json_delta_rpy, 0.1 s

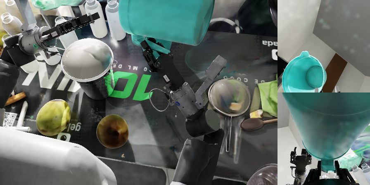R 414 -106 354, 57 70 43, 79 -32 -51, 30. L 402 38 433, 18 -87 46, -80 14 58, 40. Camera 46 -194 864, 40 15 -90, 23 -97 -6

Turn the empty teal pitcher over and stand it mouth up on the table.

{"right": {"position": {"x": 1.2, "y": 0.5, "z": 3.5}, "rotation": {"roll": 1.0, "pitch": -0.5, "yaw": -0.2}, "grip": 0.00}, "left": {"position": {"x": 3.3, "y": -11.2, "z": 6.2}, "rotation": {"roll": -0.8, "pitch": -0.1, "yaw": -0.4}, "grip": 0.55}}
